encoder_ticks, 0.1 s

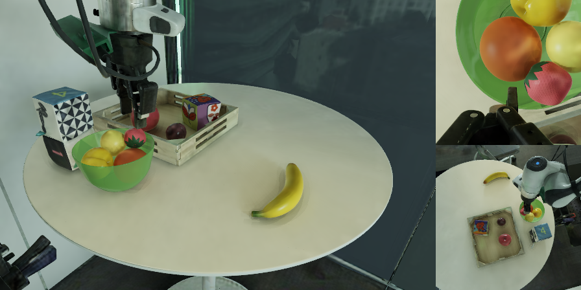R joints -17 -2 15 -141 13 139 3, 483 -1 135, 3 13 -99, 24 96 14, 58. Camera 147 -429 368, 72 49 -49, 57 -82 3
1850,2025,2216,445,2194,3635,2084,58

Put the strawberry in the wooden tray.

1854,1999,2218,397,2241,3707,2039,58
